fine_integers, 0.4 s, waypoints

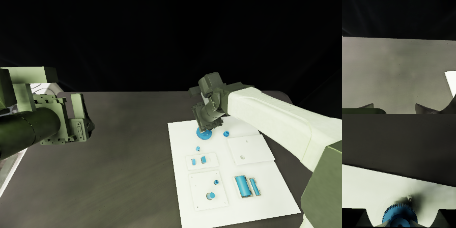R 404 -137 49, 31 9 -95, 27 -96 0, 30. L 333 245 234, 74 -1 -67, -1 -100 0, 72. Camera 142 13 564, 56 -3 -83, -5 -100 0
40443,-13655,4895,-30296,-4129,-4947,3023,33336,24530,23424,28662,-213,12756,7221

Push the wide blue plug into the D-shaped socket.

40614,-13750,4127,-30420,-4152,-4667,0,33318,24544,23360,28678,-190,12723,7221
